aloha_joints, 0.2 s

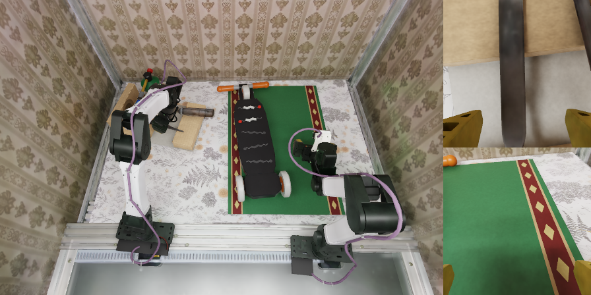R joints 5 89 20 43 5 4, 377 -287 82, 90 -2 -43, -2 -100 -1, 93. L joints -6 123 96 -56 -23 -81, 441 326 66, 16 37 -91, 97 -24 7, 64. Camera -149 -9 938, 48 7 -87, 10 -99 -3
[-0.101, 2.140, 1.673, -0.973, -0.395, -1.411, 0.68, 0.087, 1.545, 0.356, 0.747, 0.094, 0.062, 1.00]

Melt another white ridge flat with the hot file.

[-0.099, 2.213, 1.661, -0.980, -0.405, -1.406, 0.58, 0.087, 1.545, 0.356, 0.747, 0.094, 0.062, 1.00]
